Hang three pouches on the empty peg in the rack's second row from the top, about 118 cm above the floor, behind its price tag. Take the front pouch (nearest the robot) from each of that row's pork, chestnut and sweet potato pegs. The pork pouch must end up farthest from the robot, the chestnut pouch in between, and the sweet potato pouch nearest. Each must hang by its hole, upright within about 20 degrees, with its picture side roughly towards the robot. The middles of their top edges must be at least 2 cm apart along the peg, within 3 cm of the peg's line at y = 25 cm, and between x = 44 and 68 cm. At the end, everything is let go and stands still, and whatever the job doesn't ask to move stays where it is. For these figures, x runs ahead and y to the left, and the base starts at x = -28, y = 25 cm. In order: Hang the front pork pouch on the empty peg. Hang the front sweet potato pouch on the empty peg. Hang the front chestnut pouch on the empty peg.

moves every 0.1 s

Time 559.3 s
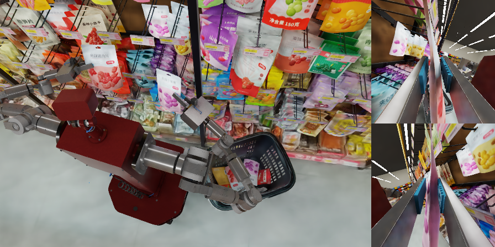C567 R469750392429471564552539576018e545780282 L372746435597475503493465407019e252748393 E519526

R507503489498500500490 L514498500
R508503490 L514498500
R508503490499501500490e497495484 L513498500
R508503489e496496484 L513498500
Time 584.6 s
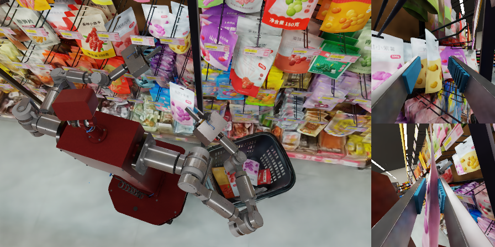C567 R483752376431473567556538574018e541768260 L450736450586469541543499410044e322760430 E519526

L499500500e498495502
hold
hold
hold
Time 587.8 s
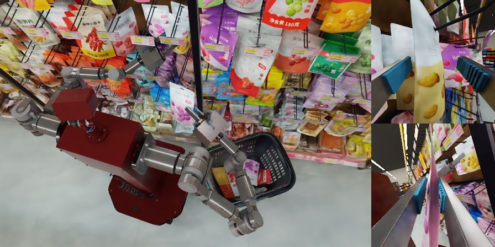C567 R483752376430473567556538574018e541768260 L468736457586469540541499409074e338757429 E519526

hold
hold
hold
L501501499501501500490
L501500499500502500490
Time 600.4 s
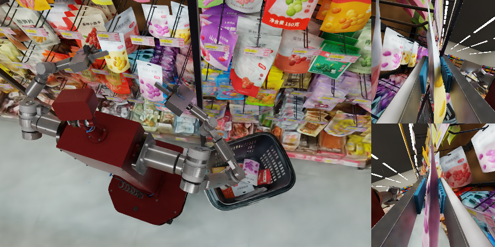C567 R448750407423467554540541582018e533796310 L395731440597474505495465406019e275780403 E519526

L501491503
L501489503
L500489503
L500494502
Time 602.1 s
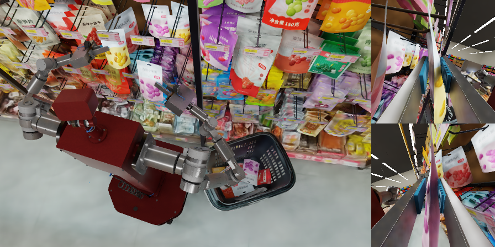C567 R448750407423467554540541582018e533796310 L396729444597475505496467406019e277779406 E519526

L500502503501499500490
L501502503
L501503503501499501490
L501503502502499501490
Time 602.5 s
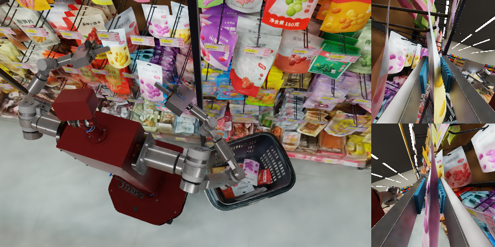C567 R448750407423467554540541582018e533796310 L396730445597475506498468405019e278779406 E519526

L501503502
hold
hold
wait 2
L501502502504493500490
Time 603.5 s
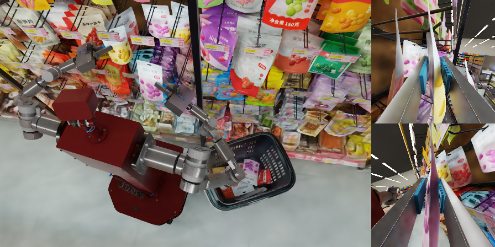C567 R448750407423467554540541582018e533796310 L397732449594474524520484403019e271772405 E519526

L504504510508490500490
L503503510507492500490
L503503510505493500490
L503502509504494499490
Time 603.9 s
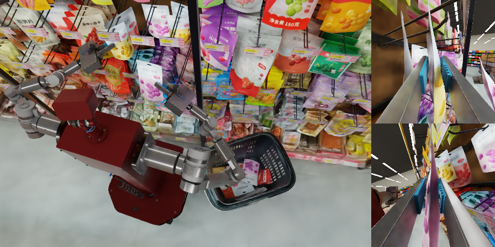C567 R448750407423467554540541582018e533796310 L398733453590471533533494406019e269761409 E519526

L502502507503495499490
L502502507503496500490
L502501506503496500490
L501500503503497500490
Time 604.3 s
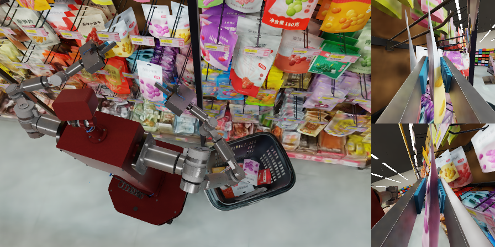C567 R448750407423467554540541582018e533796310 L399733456587469537539499408019e270760411 E519526

L501501504501498500490e504507500
L501501505502498499490e505509500
L501501504
L502501503502498500490
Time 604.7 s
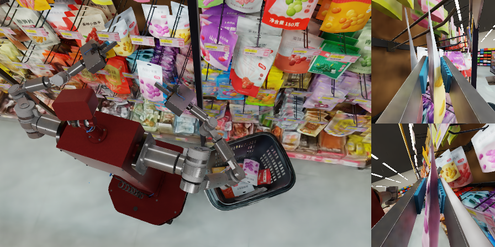C567 R448750407423467554540541582018e533796310 L399734457586467538541502409019e272762411 E519526

L502501503502498500490
L501501504501498499490
L501501504502498499490
L501501503e504509499
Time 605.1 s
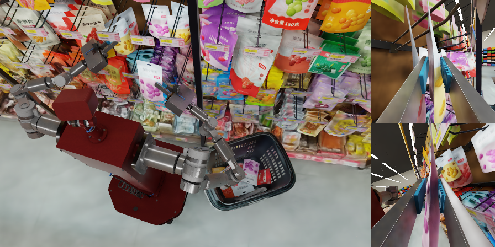C567 R448750407423467554540541582018e533796310 L400734459585465540543504410019e273764412 E519526

L501500503502498500490
L501501504
L501501504501498499490
L501501503502498499490
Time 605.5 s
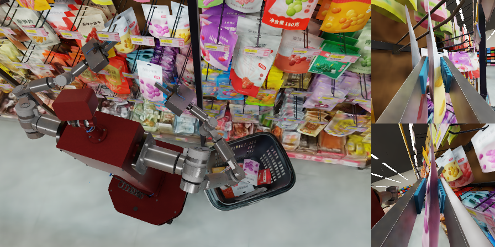C567 R448750407423467554540541582018e533796310 L400734460584464541546506412019e275766412 E519526

L501500503
hold
hold
hold
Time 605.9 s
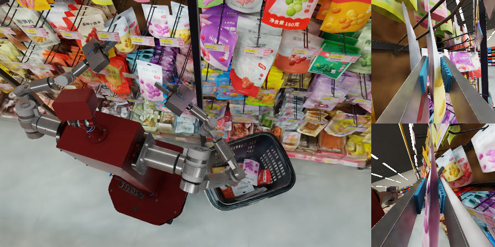C567 R448750407423467554540541582018e533796311 L400734461583464542547506412019e275766412 E519526

hold
R495499504 L500501500500499500540
R490498508 L499501500500499500540
R489498508 L498500499500500500535
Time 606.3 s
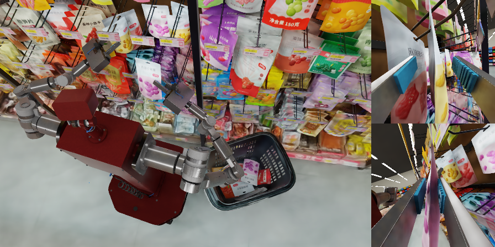C567 R446749410423467555540541582018e531796313 L400735461583464542547506412064e275766412 E519526

R489499507 L499500499500500500517
R489499508 L499500499
R489499508
R492499505
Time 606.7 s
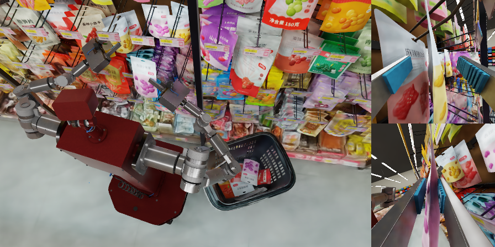C567 R441750413422467554540541582018e529797318 L400734461583464542547506412074e275766412 E519526

R492499505 L496500499
R490498507 L493500497e494506492
R489498508 L492500496e494506491
R489499508 L492501496
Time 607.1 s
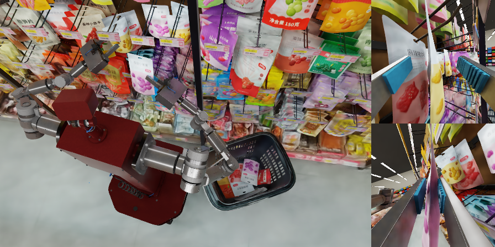C567 R437749416423467555540541582018e526797322 L398735459583464542547506412074e273768410 E519526

R489498508 L492501497
R489498508 L492500497
R492499505 L495500498
R492499505 L494500497
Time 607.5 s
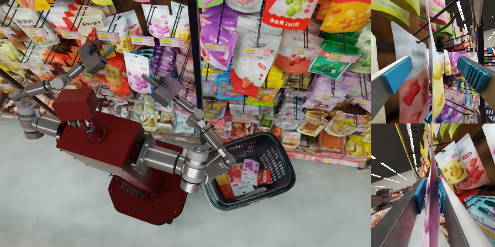C567 R432749419423467554540541582018e523798327 L395735458583464542547506412074e270768407 E519526

R490498507 L492500496
R489498508 L491500496
R489498508 L491500496e494505489
R489498507 L491501496e494506489
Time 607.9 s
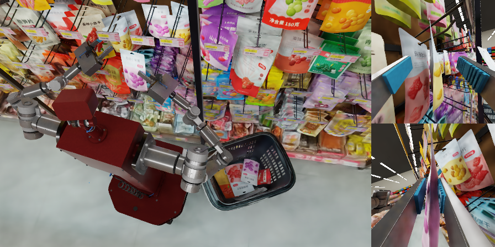C567 R428748422423467554540542582018e520798331 L391735456583464542547506412074e267768403 E519526

R489498507 L491501496
R492499505 L495501497
R492498505 L492501497
R491497507 L488501495
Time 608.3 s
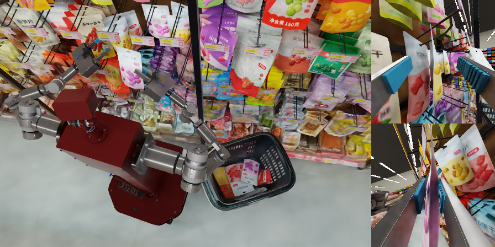C567 R424747425423467554540542582018e517797334 L387735455583464542547506412074e265769399 E519526

R490497508 L487501495
R490497508 L487501495
R490496507 L487501495e492502485
R490497507 L487501495e492502485
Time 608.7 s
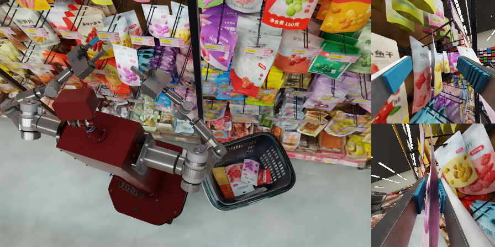C567 R419746428423468554540542582018e514797339 L382735453583464542547506412074e260768393 E519526

R491497506 L489501496
R491497506 L489501496
R490497507 L488501495
R490496507 L487501495
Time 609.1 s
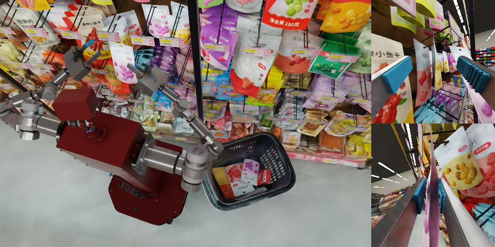C567 R415745431423468554540542582018e510796342 L376735451583463542547506412074e256765389 E519526

R491496507 L487501495
R491496507 L487501495
R491496506 L487501496
R491497506 L489501496
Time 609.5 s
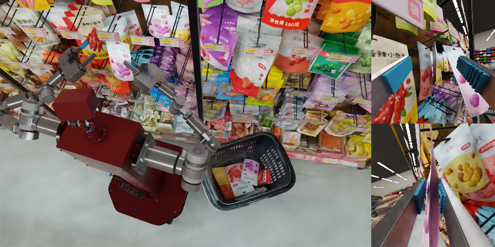C567 R412743434423468554540542582018e507795346 L371736449583463542547506412074e252759384 E519526

R494498504 L493501497
R498499501 L493501497
L492501497e496496491
L492501497e496497491
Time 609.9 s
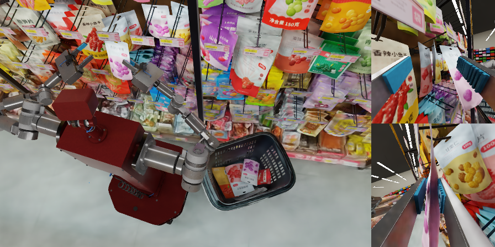C567 R411743435423468554540542582018e506794347 L368736447583464542547506412074e250756381 E519526

L493500497
L494501498
L494500498
L494500498
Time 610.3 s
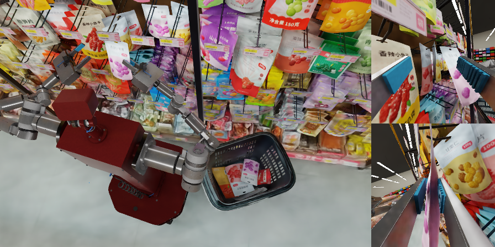C567 R411743435423468554540542582018e506794347 L365736446583463542547506412074e249753379 E519526

L495500498
L496500498
L496500498
L496500499
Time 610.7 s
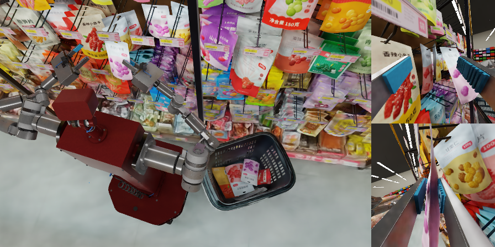C567 R411743435423468554540542582018e506794347 L363736445583463542547506412074e248751378 E519526

L496500499
L496500498
L496500498e499501495
L497500499e499501495
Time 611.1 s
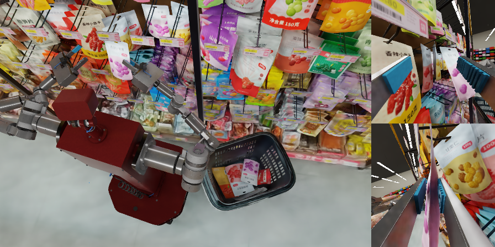C567 R411743435423468554540542582018e506794347 L362737445583464542547506412074e247749377 E519526

L497500499
L496500498
L496500498
L496500499
